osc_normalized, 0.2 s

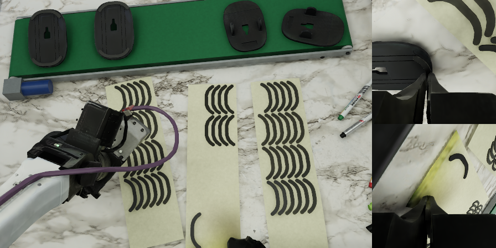R 107 -1 15, 26 62 -74, 49 58 65, 0. L 232 275 30, 33 13 -94, -58 -75 -31, 4. Camera 4 0 852, 38 10 -92, 4 -99 -9

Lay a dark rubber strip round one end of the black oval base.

[0.000, 0.002, 0.000, 0.000, 0.000, 0.000, 1.00, 0.005, 0.003, -0.022, 0.000, 0.000, 0.000, 1.00]
